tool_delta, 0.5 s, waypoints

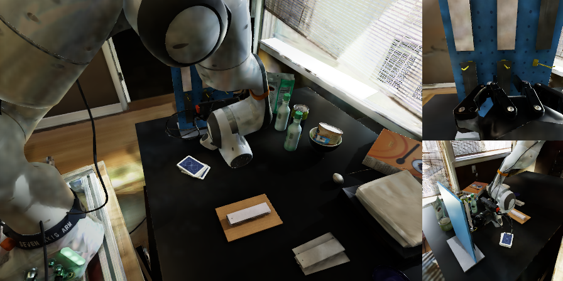R -25 478 792, -29 0 96, 96 0 29, 42. Camera 626, -2 65 76, 100 2 0

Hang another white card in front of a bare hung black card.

R489493354537463464520
